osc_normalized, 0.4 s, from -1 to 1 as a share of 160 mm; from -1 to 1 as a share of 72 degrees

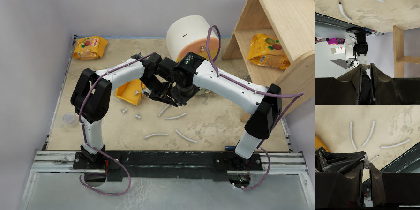R 209 -52 179, 24 -17 -96, -77 -63 -8, 13. L 219 -35 148, -38 -64 -67, 83 -55 5, 19. Camera -168 31 879, 46 1 -89, 1 -100 -1

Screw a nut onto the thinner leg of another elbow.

[-0.003, 0.000, -0.004, -0.004, 0.005, -0.006, 0.44, 0.001, -0.002, -0.002, -0.003, -0.002, 0.001, 1.00]
